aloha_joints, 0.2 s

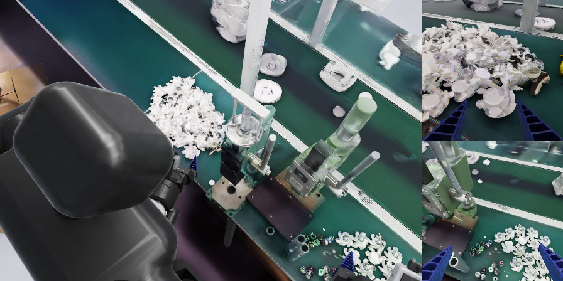R joints 38 -65 -58 -122 -106 56 -114, 347 -424 361, 78 30 -55, 36 -93 0, 103. L joints -7 13 -65 -87 -69 90 -17, 322 154 41, 86 43 -28, 44 -90 0, 60. Camera 46 -258 1062, 32 34 -88, 72 -69 0
[-0.114, 0.233, -1.142, -1.519, -1.198, 1.569, -0.300, 0.59, 0.655, -1.130, -1.015, -2.128, -1.854, 0.982, -1.989, 1.00]

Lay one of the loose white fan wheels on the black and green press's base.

[-0.130, 0.226, -1.132, -1.480, -1.193, 1.551, -0.320, 0.58, 0.655, -1.130, -1.015, -2.128, -1.854, 0.982, -1.989, 1.00]
